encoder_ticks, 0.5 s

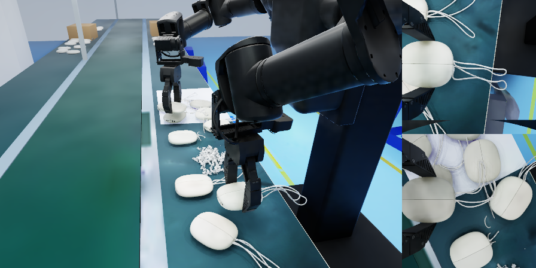R joints -57 -73 73 -112 17 -22 80, 355 -276 61, -2 2 -100, 44 90 0, 88. L joints -126 69 -152 -131 -24 -19 -60, 254 269 53, -1 0 -100, -12 99 0, 89. Camera 438 744 492, -17 -87 -47, -98 19 1
1403,1219,2880,775,2247,1794,2957,88,619,2829,324,558,1779,1831,1362,89

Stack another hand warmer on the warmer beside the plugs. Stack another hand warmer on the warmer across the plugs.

1377,1344,2894,774,2277,1766,3014,74,710,2630,435,662,1874,1862,1413,74
